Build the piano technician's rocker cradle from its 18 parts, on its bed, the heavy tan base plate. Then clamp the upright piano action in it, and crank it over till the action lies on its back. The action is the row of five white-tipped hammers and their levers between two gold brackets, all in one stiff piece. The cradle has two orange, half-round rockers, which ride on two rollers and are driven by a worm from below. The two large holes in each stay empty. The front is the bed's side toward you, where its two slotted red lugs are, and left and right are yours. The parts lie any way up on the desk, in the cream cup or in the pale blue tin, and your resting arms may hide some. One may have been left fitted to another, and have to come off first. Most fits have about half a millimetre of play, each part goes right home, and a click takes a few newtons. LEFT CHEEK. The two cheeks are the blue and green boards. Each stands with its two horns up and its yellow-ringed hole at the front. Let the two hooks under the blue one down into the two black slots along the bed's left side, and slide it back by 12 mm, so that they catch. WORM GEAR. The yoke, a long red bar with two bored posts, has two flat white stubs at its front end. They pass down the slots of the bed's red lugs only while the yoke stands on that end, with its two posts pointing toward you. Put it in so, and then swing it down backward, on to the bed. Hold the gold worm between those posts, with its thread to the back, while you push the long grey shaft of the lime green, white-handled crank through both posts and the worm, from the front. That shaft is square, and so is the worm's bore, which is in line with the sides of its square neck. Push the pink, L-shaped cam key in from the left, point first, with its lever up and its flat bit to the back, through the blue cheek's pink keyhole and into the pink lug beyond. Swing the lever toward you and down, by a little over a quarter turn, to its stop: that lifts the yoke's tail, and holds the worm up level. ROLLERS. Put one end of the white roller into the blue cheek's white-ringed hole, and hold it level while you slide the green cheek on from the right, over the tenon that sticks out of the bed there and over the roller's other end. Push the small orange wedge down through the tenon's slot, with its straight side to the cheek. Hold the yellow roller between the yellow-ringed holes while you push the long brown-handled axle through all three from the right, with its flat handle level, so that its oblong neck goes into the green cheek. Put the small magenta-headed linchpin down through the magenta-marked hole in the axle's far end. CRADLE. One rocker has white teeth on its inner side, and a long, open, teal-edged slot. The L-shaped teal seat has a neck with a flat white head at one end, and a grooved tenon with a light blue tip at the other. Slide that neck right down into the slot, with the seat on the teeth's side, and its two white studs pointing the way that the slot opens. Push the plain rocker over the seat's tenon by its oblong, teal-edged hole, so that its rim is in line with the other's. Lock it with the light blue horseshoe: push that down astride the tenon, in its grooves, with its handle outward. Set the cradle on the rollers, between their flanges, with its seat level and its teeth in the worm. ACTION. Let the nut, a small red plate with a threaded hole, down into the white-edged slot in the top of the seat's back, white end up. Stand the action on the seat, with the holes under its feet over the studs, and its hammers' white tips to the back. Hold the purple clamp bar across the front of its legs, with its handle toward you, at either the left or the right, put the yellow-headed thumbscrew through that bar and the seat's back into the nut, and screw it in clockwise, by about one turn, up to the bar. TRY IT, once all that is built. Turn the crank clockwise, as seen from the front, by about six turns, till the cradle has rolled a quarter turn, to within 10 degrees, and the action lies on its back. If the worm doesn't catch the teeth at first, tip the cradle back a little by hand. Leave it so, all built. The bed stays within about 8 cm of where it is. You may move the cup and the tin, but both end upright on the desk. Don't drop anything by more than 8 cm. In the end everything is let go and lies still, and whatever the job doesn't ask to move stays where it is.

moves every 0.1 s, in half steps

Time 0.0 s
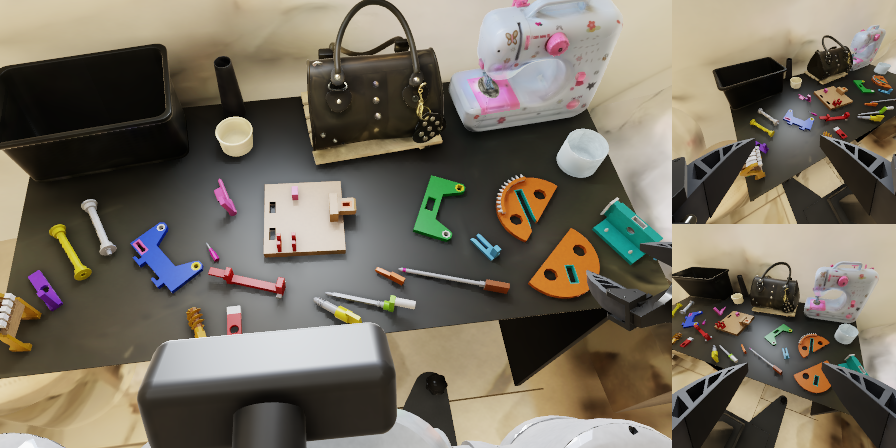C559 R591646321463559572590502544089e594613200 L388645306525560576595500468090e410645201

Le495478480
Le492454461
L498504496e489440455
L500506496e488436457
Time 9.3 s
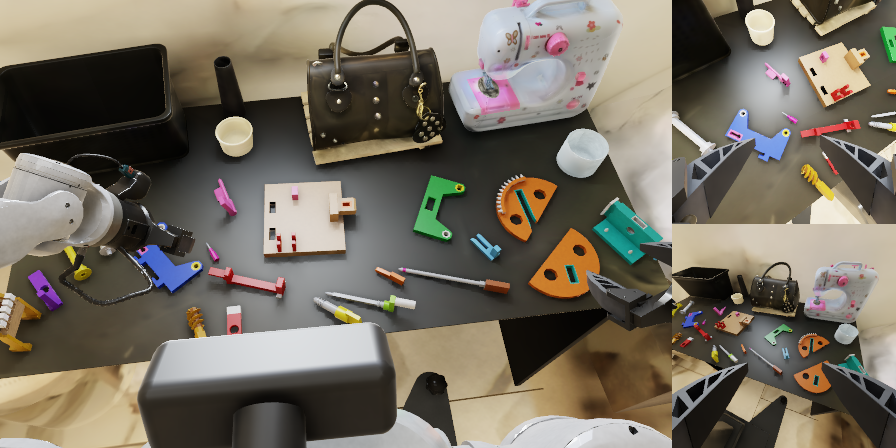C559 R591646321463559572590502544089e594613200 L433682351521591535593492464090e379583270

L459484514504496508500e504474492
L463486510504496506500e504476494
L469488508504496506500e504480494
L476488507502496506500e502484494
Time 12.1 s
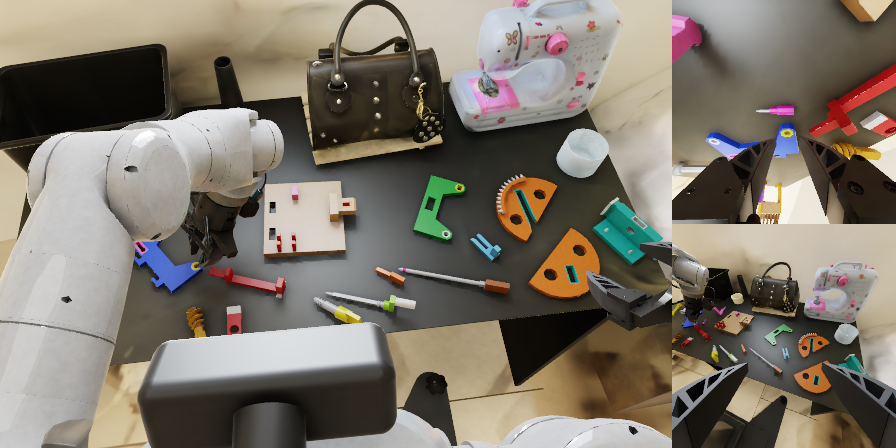C559 R591646321463559572590502544089e594613200 L439707353457586473555501417038e451596316

L494512496498500500500
L490520491
L487524489e514510499
L489524489e520508497
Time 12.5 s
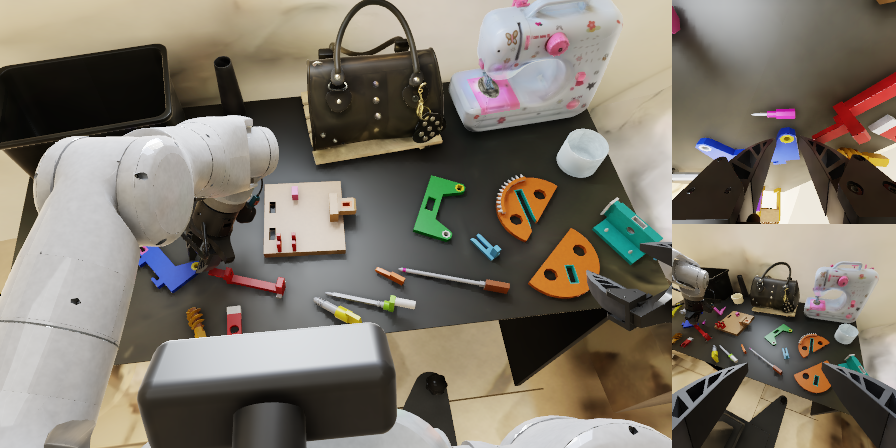C559 R591646321463559572590502544089e594613200 L437711352458587472556501417038e452597316

L486518493
L492514494
L496510494
L498506496
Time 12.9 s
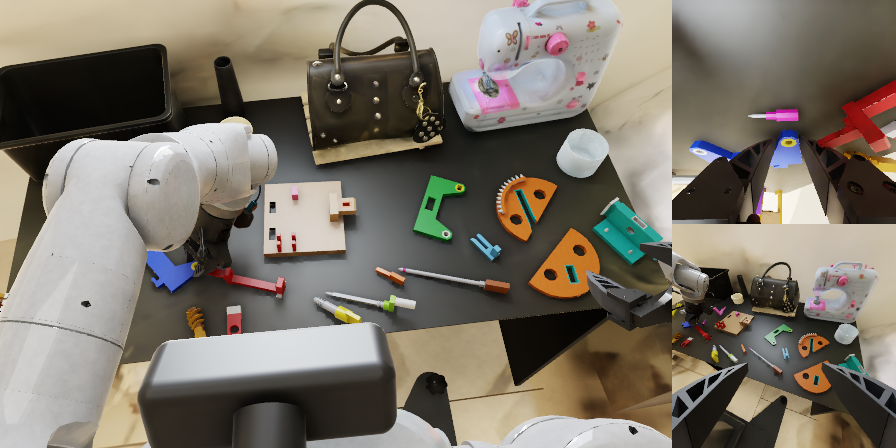C559 R591646321463559572590502544089e594613200 L435713351457586473555501417038e454599316

L500504496e516500497
L500502498500498498461e516500497
L498500500500500500461
L498500500500500500474
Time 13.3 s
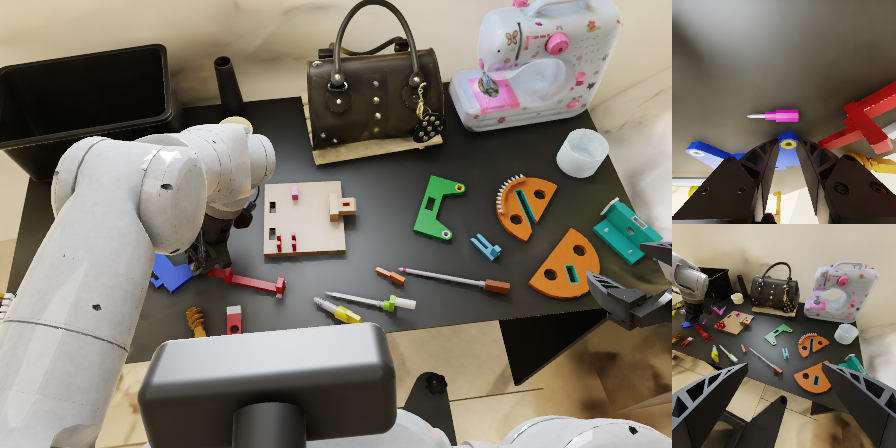C559 R591646321463559572590502544089e594613200 L435713351458586473556501417027e455599315

L500500498498500500474
L500500498498500500474
L500496500
L502490500
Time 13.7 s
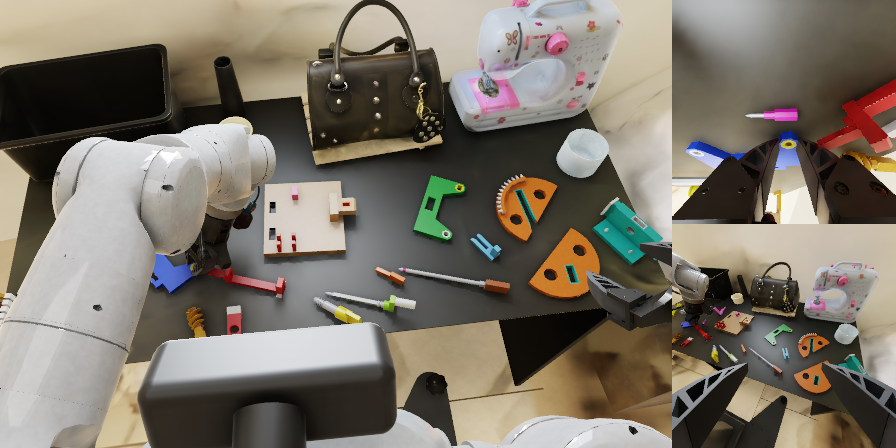C559 R591646321463559572590502544089e594613200 L435713350458586472556500417027e455598315

L500476500
L502464502
L504464504
L504470504
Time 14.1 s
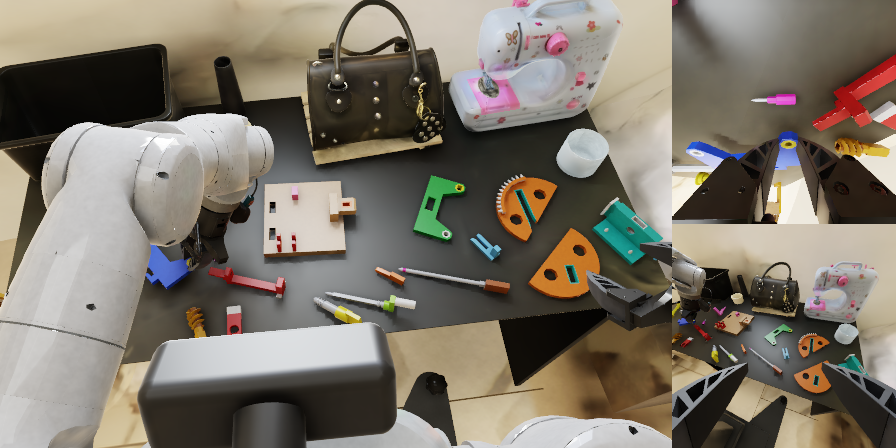C559 R591646321463559572590502544089e594613200 L435707350457586472556501417027e456594315

L504484502
L504494502e512492497
Le512496497
hold
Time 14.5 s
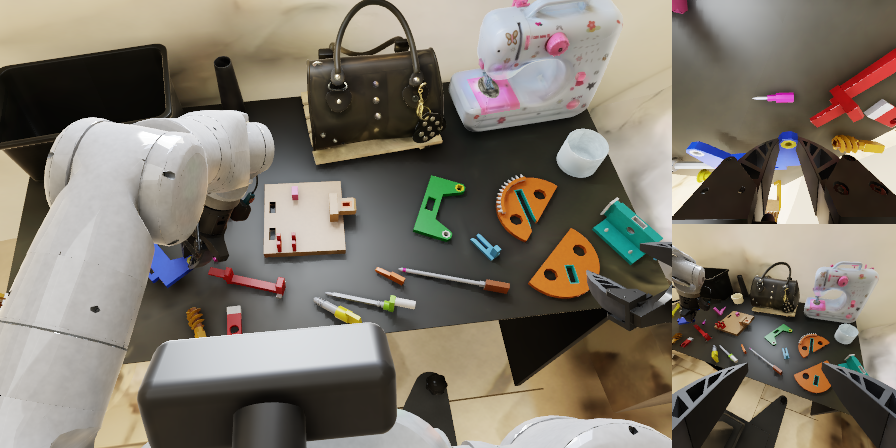C559 R591646321463559572590502544089e594613200 L435706350458586472556500417027e457592315

hold
hold
hold
hold
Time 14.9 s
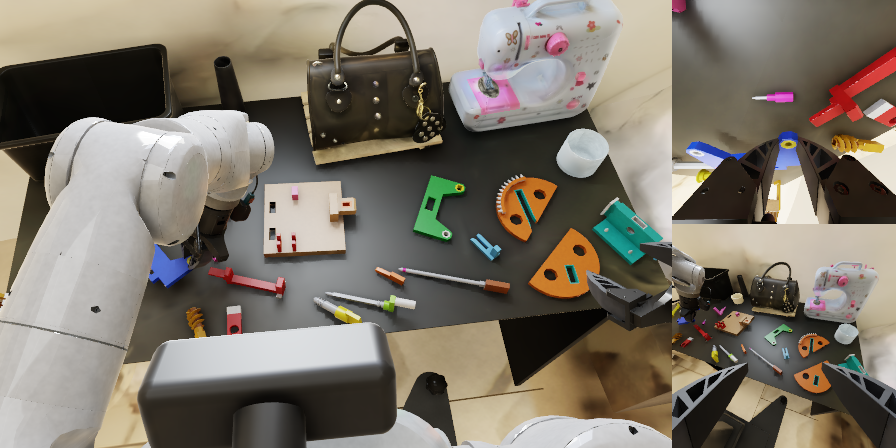C559 R591646321463559572590502544089e594613200 L435706350458586472556500417027e457590314

hold
L504482500508500492490
L510464501515500487490
L528428504524504467490
L546408509533510448490
